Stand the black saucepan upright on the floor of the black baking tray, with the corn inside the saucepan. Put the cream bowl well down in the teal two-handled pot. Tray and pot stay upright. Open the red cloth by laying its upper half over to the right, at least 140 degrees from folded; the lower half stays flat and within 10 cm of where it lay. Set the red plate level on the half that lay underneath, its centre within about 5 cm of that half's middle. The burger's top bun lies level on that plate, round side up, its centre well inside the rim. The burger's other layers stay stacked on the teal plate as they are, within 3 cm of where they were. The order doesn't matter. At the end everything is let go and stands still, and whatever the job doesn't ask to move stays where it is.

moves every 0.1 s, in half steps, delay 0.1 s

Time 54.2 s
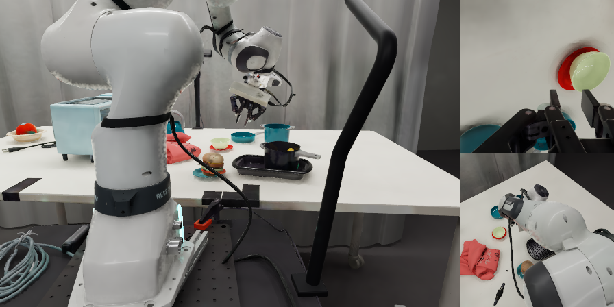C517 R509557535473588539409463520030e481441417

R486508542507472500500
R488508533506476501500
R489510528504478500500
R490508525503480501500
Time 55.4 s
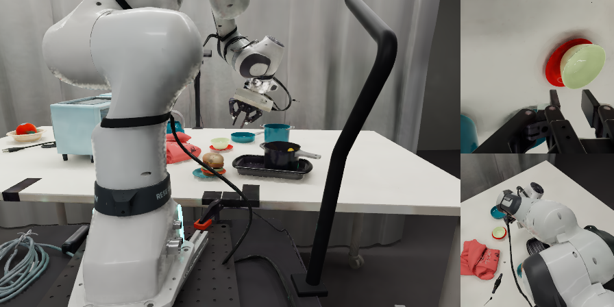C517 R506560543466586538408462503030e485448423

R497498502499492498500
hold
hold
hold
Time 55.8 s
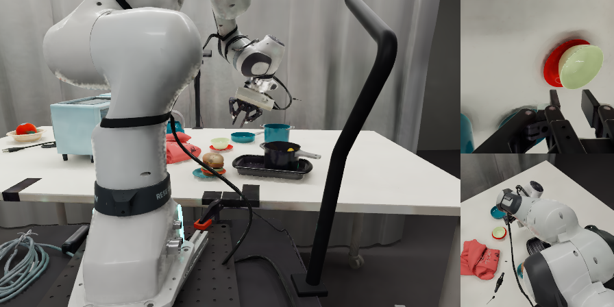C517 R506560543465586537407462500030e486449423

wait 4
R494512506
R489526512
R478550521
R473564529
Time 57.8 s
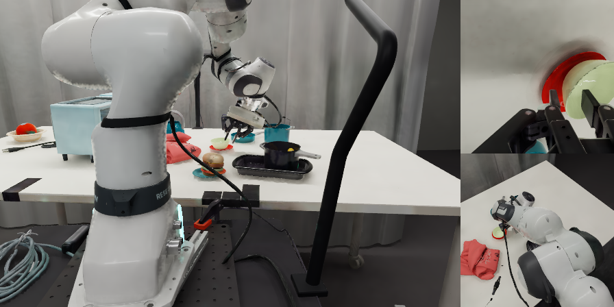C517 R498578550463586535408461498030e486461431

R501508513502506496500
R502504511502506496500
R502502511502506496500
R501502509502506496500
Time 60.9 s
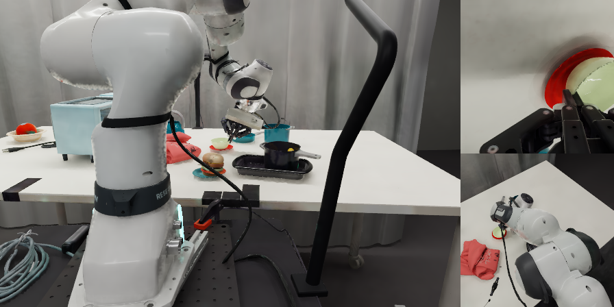C517 R498579551465586537407463500003e485462432

hold
hold
hold
hold
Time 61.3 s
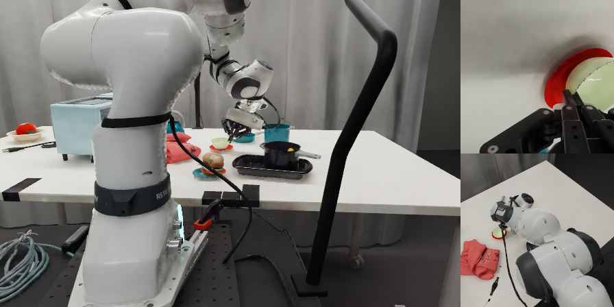C517 R498578551464586537408462499003e485461432

hold
R500482500
R503462501
R509430504500506496496
R518406503501510490496
R530382503499516484496
R539366502499522479496
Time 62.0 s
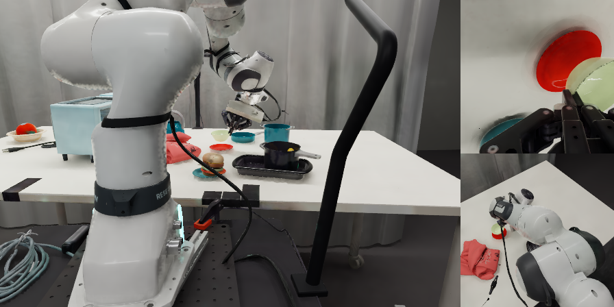C517 R500566553467585540407463500003e483456429

R547360504499524475496
R552358508499528472496
R572374514500530469496
R589388522502532468496
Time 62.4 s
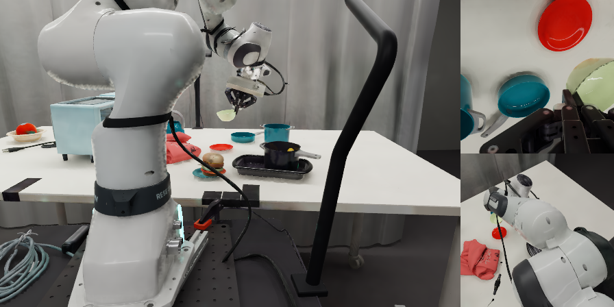C517 R507544555480588544404473510003e479447424

R599424530503530470496
R603454537504526472496
R601474545503524475496
R575490545504518481496
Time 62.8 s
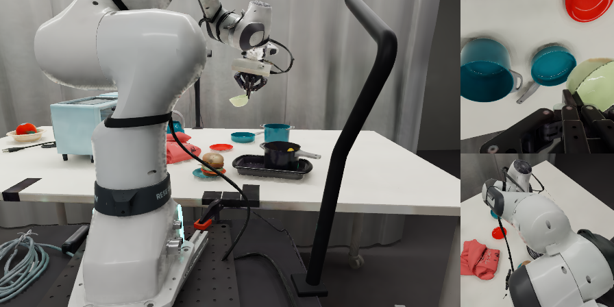C517 R521533556495589546404483522003e477444422

R574506555504516481496
R580516561503516479496
R592522565504518476496
R574520562504514481496
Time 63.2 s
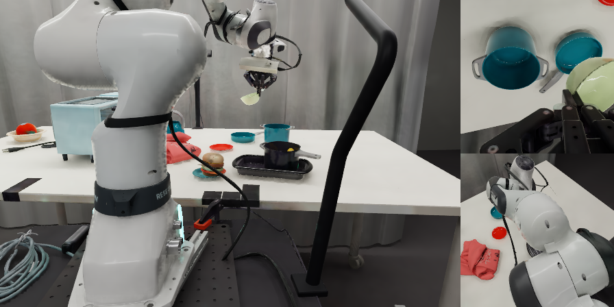C517 R532533558503588547405489528003e478448425

R572528563506514480496
R575536564505516478496
R580542564506516475496
R567536559505514478496
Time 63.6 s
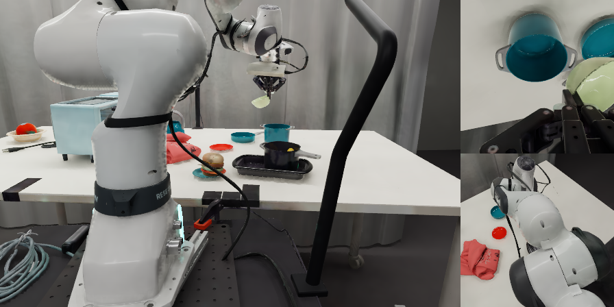C517 R543537562511587547406494534003e480455429

R555538558506512480496
R544536555506510482496
R536532551506510482496
R532530548506508482496
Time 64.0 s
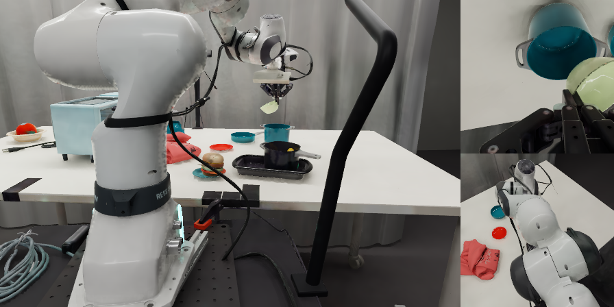C517 R550542564518586547408498539003e482462433

R526526545506508482496
R519520542505506485496
R514518541505504485496
R513514539503504486496
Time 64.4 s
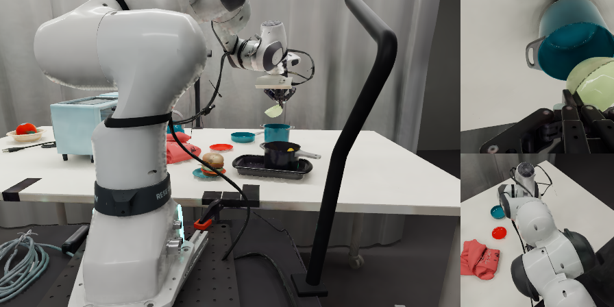C517 R554546566522586547409500542003e483467435

R513514539503504486496
R512514538503504486496
R506512536504504488496
R502510534504502488496
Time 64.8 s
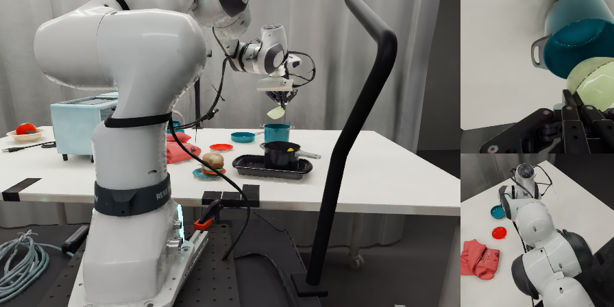C517 R556547567524585547410502543003e483469436

R497506533504502488496
R496502531503500489496
R496502531504500491496
R496502531504500491496
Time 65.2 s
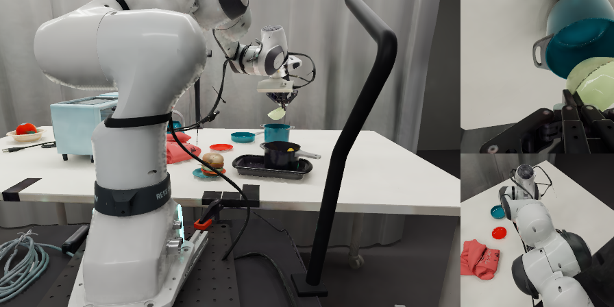C517 R557548567525585547410502543003e483471437

R495502526504500491496
R496502519503500493496
R497502511
R502498503
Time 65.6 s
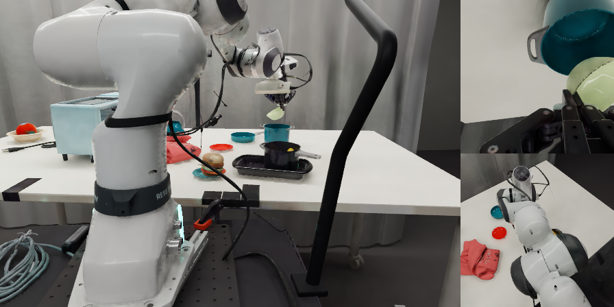C517 R555548571528583548410505543003e483473438

R506496499
R505496497
R502498496
R500500496
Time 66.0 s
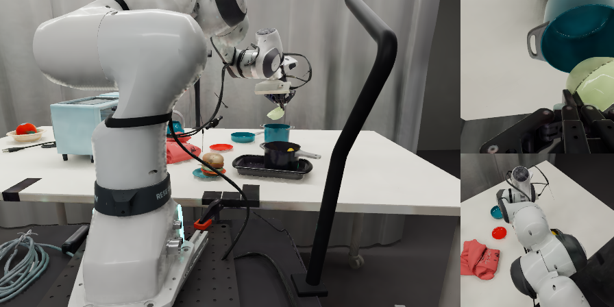C517 R556548571529583549410506544003e483474438

R500500496
R498500497
R496500498
R493500497
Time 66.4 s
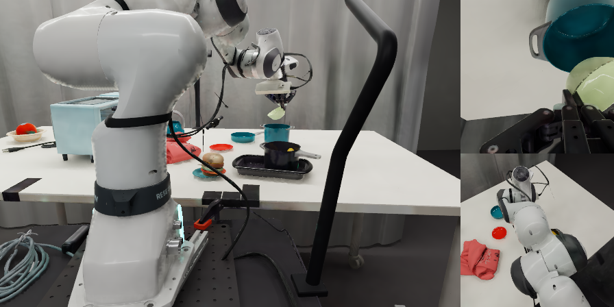C517 R557548571529583548410506544003e483474438

R493500497
R493500497
R496500498
R498500497
R498498497
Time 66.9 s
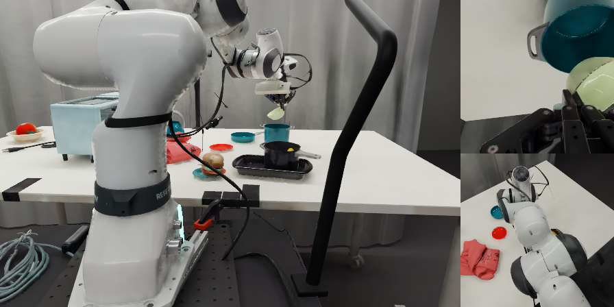C517 R556548571528583549410505544003e483474438

R498498497
R498498497
R498498497
R498498497
R500500496
R500500496
R500502496
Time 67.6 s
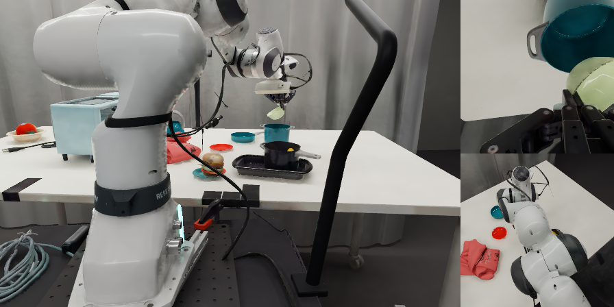C517 R556548571528583549410505544003e483474438

R500518496496500500496
R499534494492500503496
R500560493489500505496
R504576495489502505496
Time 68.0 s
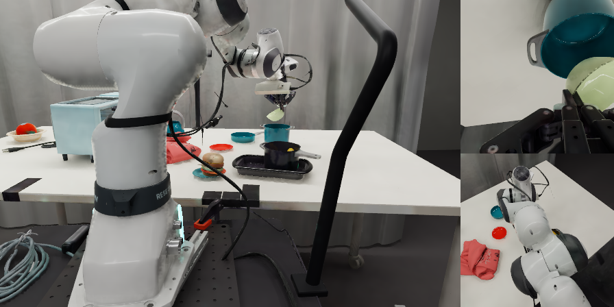C517 R555551569526585545410504544003e483475438

R508574502491502501496
R512570511
R512560519
R511552521
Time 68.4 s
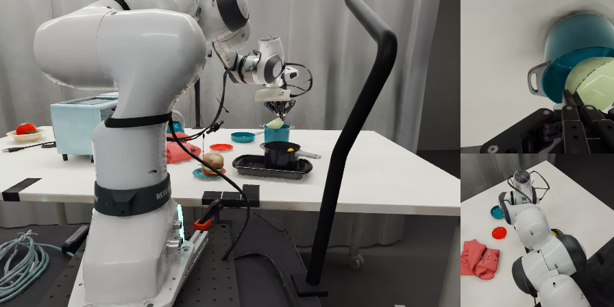C517 R555561566524588540410505543003e484478439

R509544522
R509538522505502497496
R510532524507502496496
R510528524507502496496
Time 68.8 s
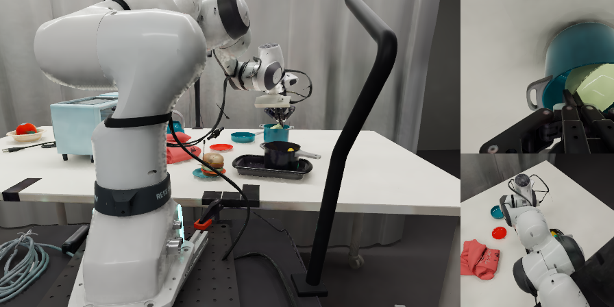C517 R555566566524589539410505543003e485481439

R512526523507502496496
R512526523508502495496
R513524525508502495496
R513520525508502495496
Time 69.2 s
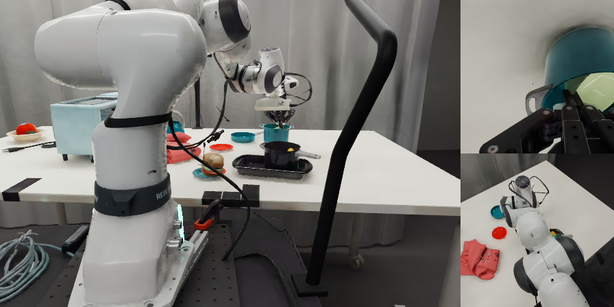C517 R555569566523589539410505543003e485483440

R510514524508502495496
R510510524508502495496
R510508524507502496496
R510508524507502496496
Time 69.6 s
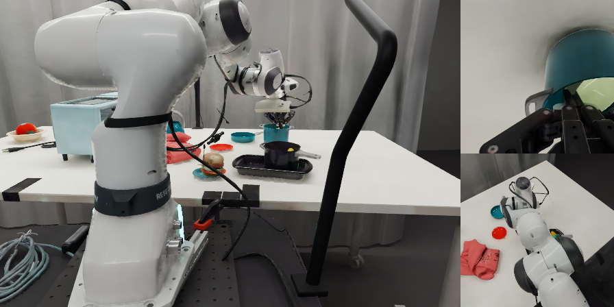C517 R555569566524589539410505543003e486484440

R509508522507502496496
R510508520507502496496
R507502519507502496496
R504496514
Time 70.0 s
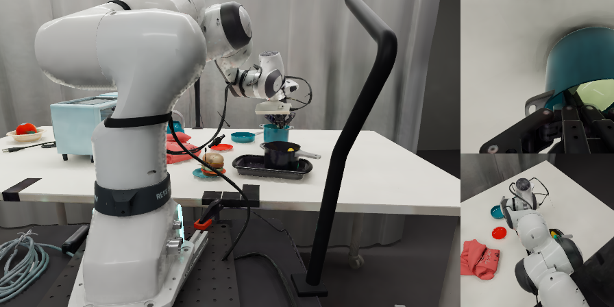C517 R556572568525588541410505544003e486487440

R502490511
R502490503
R502492499
R501496494
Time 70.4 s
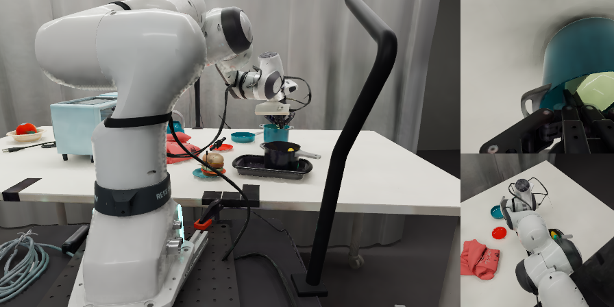C517 R556570570526587543410505544003e486489440

R500500493
R500502493
R499502494
R497502495
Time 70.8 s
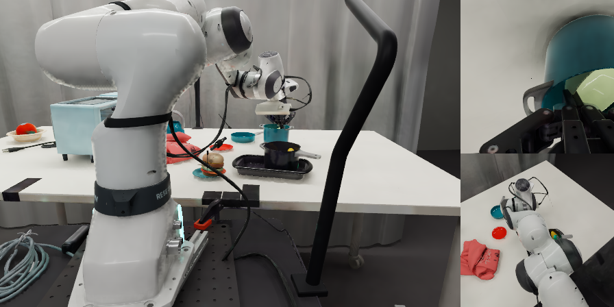C517 R557570570526587543410505544003e486489440

R497502495
R497502495
R497500495
R496500498
R496498498
R496496498
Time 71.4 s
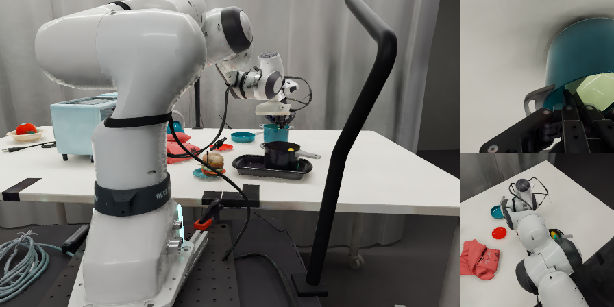C517 R556571569526587542410505544003e486489440

R496496498
R499496498
R499496498
hold
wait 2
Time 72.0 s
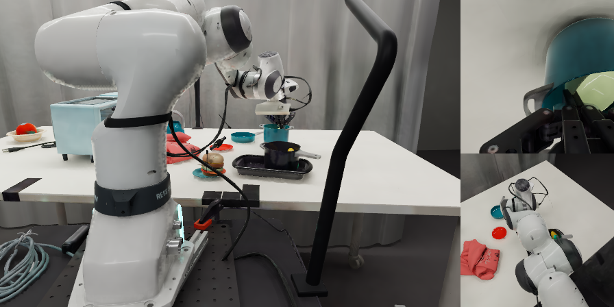C517 R556570569526587542410505544003e486488440

hold
hold
hold
R500500500500500500514
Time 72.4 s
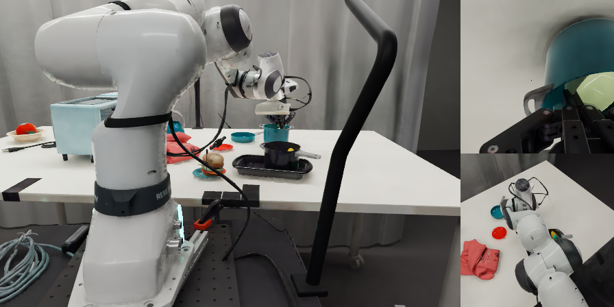C517 R556570569526587542410505544003e486488440

R500500500500500500514
R500500500500500500514
hold
hold
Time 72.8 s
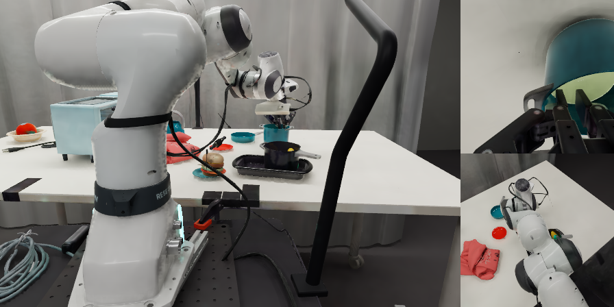C517 R556570569526587542410505544018e486488440

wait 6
R499482498
R498464497
R494432494
R491408489497502502500
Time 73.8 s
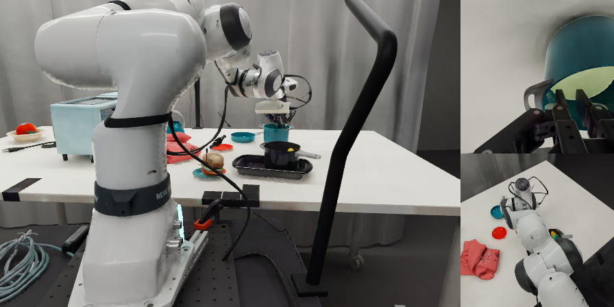C517 R556567570526586543410505544018e485485440

R481394484493506507500
R471388480489508509500
R459406476489510509500
R452430476489510509500
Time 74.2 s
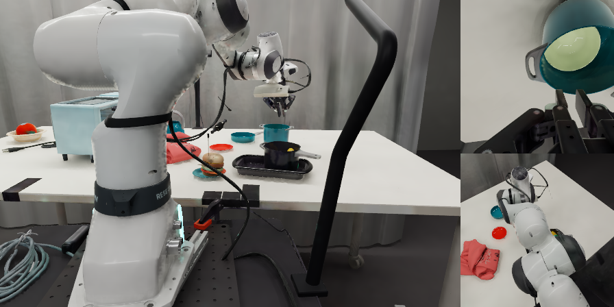C517 R554550569525588540412504547018e483476438

R434458470489512509500
R420476465487512510500
R411482463486514511500
R405488460487514513500
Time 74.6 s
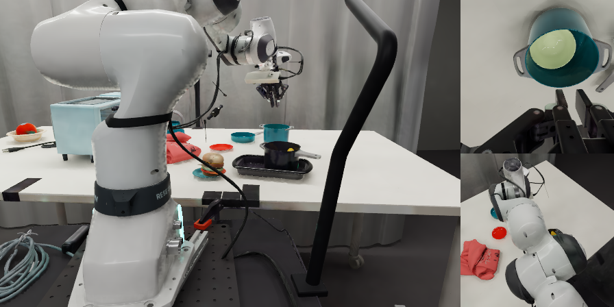C517 R543544565523591534415502552018e477467437

R403490461489514512500
R405492460489512512500
R433496468491508508500
R433496468491508508500
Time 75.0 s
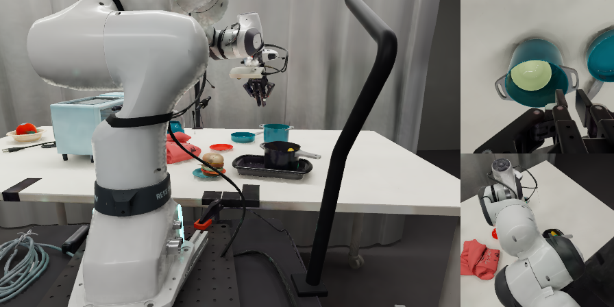C517 R529543561519594528418500557018e471460435

R431498468491510508500
R418498466491512508500
R436496476493508504500
R429494476493508504500
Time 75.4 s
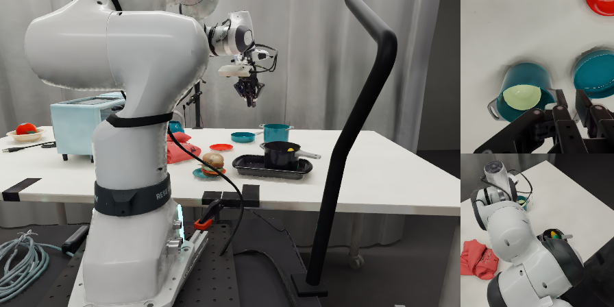C517 R519543557516596523421499561018e466455433

R427494473493508507500
R417494469491510508500
R437492478494508506500
R434492477494508506500
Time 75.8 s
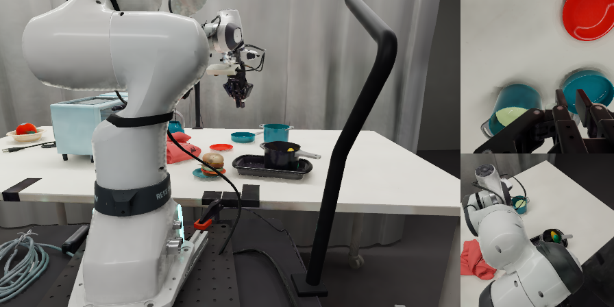C517 R507544553514597518424499565018e461452431

R430492478493508507500
R418494474491510508500
R437492482494508506500
R433492483494508506500
